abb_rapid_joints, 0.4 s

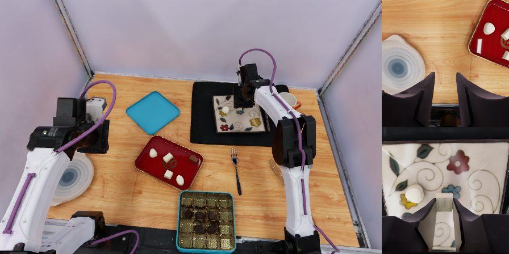R joints 15 141 123 -38 4 7, 567 -158 55, 56 7 -82, 13 -99 0, 26. L joints 4 58 58 -55 2 3, 239 316 193, 58 0 -81, 0 -100 0, 34. Camera -110 20 847, 56 2 -83, 8 -100 3
T_ROB_R: MoveAbsJ [15.4,140.7,123.2,-38.0,4.4,7.2], vmax, fine, tool0;
T_ROB_R: g_MoveTo 26.0;
T_ROB_L: MoveAbsJ [3.9,57.9,58.0,-54.7,2.4,3.4], vmax, fine, tool0;
T_ROB_L: g_MoveTo 34.1;

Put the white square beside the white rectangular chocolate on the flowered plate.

T_ROB_R: MoveAbsJ [15.3,141.3,118.7,-32.6,4.1,6.8], vmax, fine, tool0;
T_ROB_R: g_MoveTo 13.6;
T_ROB_L: g_MoveTo 33.4;
